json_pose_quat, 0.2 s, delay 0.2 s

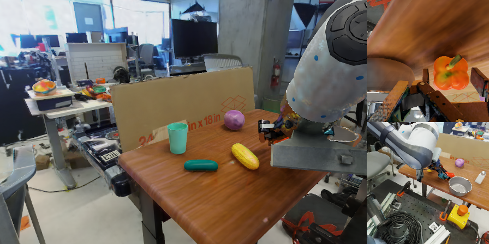R 507 -34 26, 46 -56 -69, 75 66 -4, 60. Camera 275 431 253, 76 -55 -35, -59 -81 -1
{"arm": {"position": [0.507, -0.034, 0.026], "rotation": [0.350, 0.374, 0.840, -0.177], "gripper": 0.060}}

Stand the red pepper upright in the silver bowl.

{"arm": {"position": [0.506, -0.034, 0.022], "rotation": [0.343, 0.389, 0.840, -0.162], "gripper": 0.015}}
